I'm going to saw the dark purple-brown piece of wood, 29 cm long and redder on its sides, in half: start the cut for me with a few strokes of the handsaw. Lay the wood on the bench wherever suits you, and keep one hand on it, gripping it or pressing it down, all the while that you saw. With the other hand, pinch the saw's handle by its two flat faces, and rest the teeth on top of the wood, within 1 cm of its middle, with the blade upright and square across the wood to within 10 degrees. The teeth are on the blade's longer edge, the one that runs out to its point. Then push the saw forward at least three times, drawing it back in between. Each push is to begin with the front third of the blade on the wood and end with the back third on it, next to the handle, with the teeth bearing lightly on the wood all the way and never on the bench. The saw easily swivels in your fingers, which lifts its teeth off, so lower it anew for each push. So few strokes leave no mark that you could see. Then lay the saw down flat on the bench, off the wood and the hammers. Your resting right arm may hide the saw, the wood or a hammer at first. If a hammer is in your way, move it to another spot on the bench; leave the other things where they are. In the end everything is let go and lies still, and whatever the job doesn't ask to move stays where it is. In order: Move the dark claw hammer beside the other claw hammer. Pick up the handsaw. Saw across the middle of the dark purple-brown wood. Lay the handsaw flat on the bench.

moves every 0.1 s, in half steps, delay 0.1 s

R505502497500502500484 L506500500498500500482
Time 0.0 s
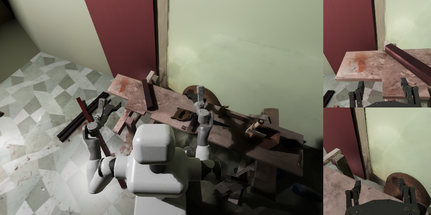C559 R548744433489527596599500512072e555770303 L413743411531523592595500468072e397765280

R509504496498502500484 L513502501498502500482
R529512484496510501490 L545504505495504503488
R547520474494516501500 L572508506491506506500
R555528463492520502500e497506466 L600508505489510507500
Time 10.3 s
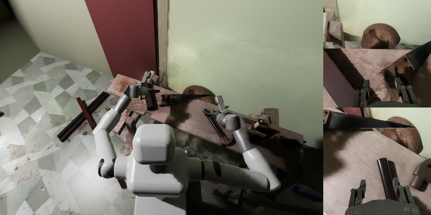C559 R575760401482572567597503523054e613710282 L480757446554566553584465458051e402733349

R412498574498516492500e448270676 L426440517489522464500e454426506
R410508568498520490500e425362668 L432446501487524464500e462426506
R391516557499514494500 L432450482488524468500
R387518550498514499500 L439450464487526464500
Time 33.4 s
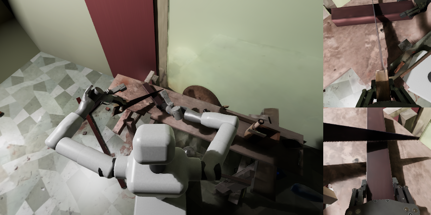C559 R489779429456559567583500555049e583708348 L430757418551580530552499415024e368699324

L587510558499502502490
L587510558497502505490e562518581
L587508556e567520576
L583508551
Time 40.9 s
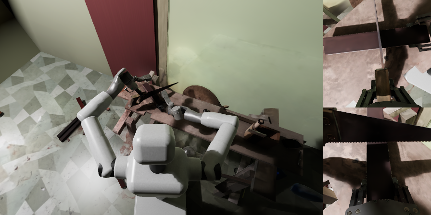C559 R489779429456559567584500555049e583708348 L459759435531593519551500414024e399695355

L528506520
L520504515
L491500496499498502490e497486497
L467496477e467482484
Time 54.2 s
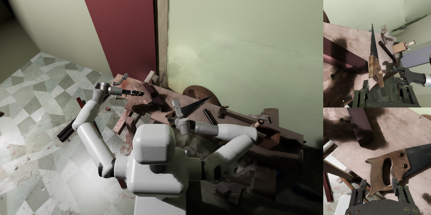C559 R512764390482576563596500528050e603706330 L460746427596529504528414458054e388706348

R500496502
R500496502
R500496502
hold
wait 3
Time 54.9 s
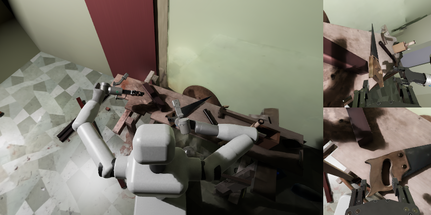C559 R512763391482576563596500528051e603706330 L460746427596529504528414458054e388706348

hold
hold
hold
hold
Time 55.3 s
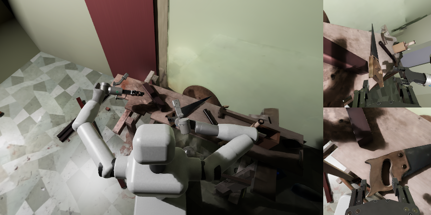C559 R513763391482576563596500528051e603706330 L460746427596529504528414458054e388706348

hold
hold
hold
hold
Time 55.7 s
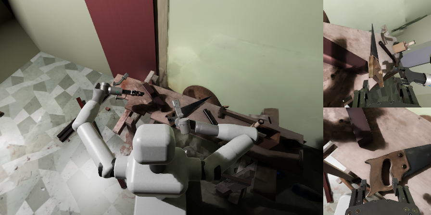C559 R513763391482576563596500528051e603706330 L460746427596529504528414458054e388706348

hold
hold
hold
hold
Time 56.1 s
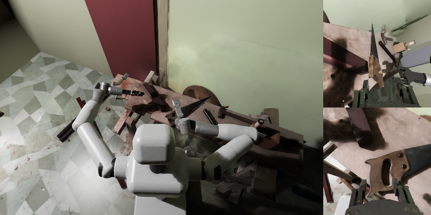C559 R513763391482576563596500528051e603706330 L460746427596529504528414458054e388706348

done
